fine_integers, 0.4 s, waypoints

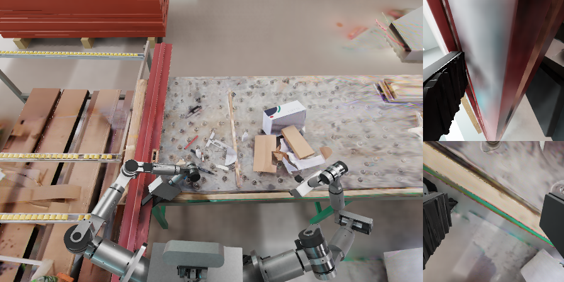R 351 -454 117, 24 2 -97, 60 -79 13, 72. L 261 279 31, -49 71 -51, 4 -57 -82, 44. Camera -106 -36 1238, 53 1 -85, 5 -100 2
35076,-45433,11690,28975,9882,3597,7198,26100,27934,3115,-21267,-3324,5349,4401

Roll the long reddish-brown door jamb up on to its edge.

35080,-45445,11685,28975,9873,3596,7198,26026,28848,3789,-21250,-3338,5340,0
